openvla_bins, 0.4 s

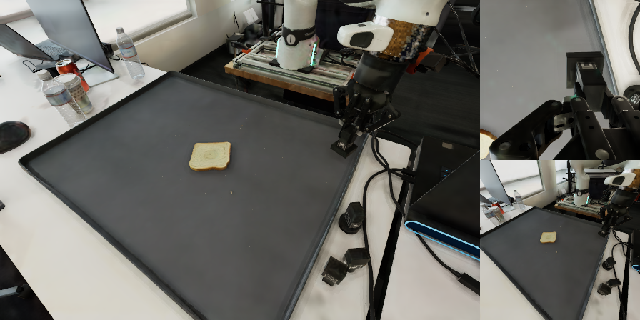R 234 -54 501, -10 76 64, 56 58 -59, 20. Camera 463, -6 -68 -73

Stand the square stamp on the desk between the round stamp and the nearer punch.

119 139 119 125 111 109 1
